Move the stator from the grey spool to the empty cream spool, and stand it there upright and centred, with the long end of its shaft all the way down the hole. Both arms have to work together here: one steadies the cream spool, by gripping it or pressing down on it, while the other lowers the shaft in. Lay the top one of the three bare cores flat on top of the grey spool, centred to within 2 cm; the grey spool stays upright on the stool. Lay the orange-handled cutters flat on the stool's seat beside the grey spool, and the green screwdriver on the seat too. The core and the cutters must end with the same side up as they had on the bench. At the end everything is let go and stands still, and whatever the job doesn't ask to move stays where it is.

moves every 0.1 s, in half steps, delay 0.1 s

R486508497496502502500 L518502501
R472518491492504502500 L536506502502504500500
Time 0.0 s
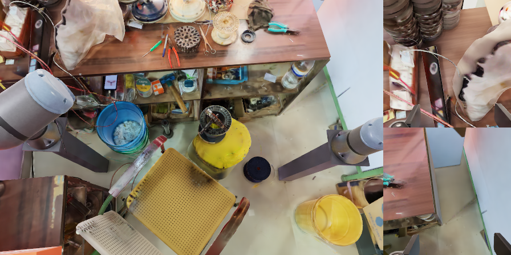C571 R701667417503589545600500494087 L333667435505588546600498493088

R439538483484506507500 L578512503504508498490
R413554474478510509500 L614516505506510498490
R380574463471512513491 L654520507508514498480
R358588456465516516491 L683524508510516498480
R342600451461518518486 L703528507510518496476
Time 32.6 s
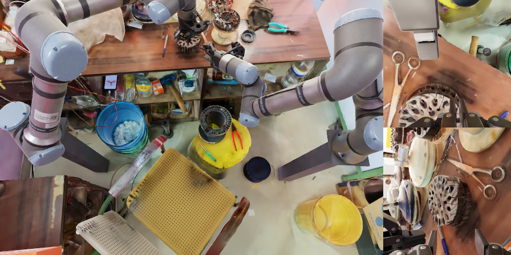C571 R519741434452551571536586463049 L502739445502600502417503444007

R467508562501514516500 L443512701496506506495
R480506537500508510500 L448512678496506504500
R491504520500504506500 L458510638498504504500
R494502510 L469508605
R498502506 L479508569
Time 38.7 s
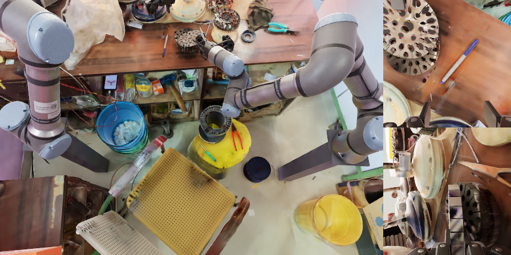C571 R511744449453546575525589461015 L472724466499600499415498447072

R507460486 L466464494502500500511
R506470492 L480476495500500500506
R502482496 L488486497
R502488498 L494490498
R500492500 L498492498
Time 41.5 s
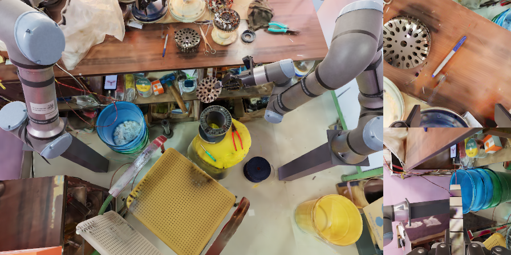C571 R536754388411546494546589503015 L467719465499600499415499447088

R548642400500448500490
R538644416500458500490
R529620439498468500490
R522598455498476500490
R515566471498484500490
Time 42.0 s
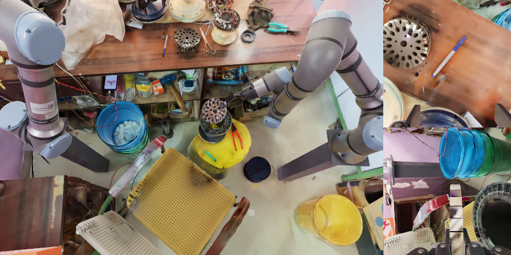C571 R542773373416546471543589515015 L467719465499600499415499447088

R509542484500492500490
R506524492
R504514496
R502508496
R502506498
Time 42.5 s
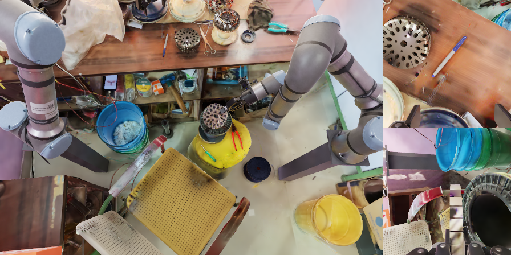C571 R543779371417546467542589517015 L467719465499600499415499447088

R500504498
hold
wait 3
R502508498
R502516498
R502522498
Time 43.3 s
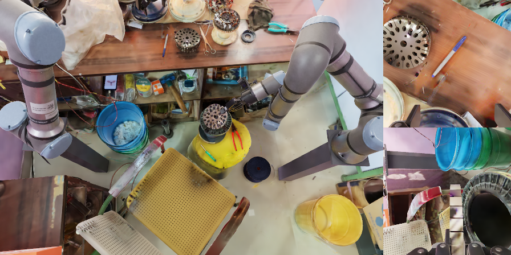C571 R543780371418546467542589517015 L467719465499600499415499447088

R502524498
R500522498
R500520500
R500514500500500500514
R500508500500500500507
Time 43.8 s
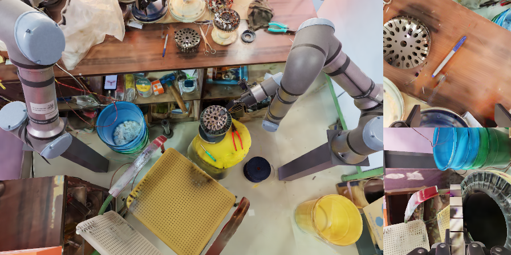C571 R544784370418546467542589517015 L467719465499600499415499447088

R500508500500500500521
R500510500500500500521
R498516500500500500531
R498520500500500500526
R500524500500500500517
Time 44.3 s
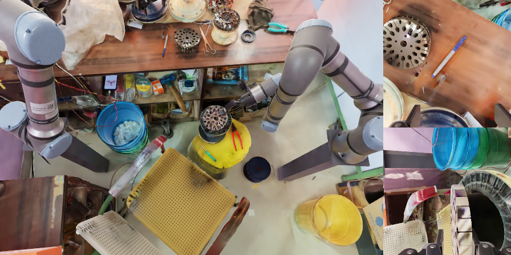C571 R543785370418546467542589517035 L467719465499600499415499447088

R502528500500500500514
R512524505
R520518509
R529510513
R533506515
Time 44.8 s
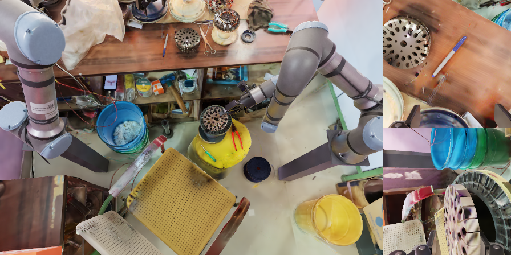C571 R545789371418545466542589518051 L467719465499600499415499447088

R537504514
R539502516
R541502516
R541500516
R539490516498500500506
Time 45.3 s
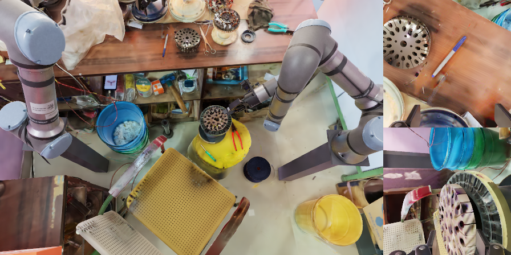C571 R549789373417545466542589518051 L467719465499600499415498447088

R537478514498500498506
R537448514500500498520
R537420516500500498520
R537402516500500500528
R537392514500500500527
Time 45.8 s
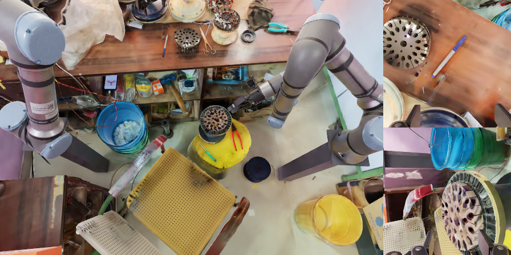C571 R555782375418545466542589518067 L467719465499600499415498447088

R531406513500502500521
R526424509500502500517
R518450507500502498508
R512470503500500498505
R508484504
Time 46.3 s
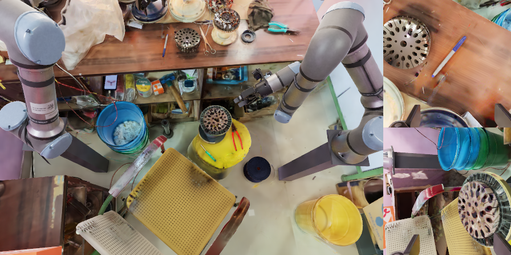C571 R559770377417545466542589518087 L467719465499600499415498447088

R504494502
R504498502
hold
hold
hold
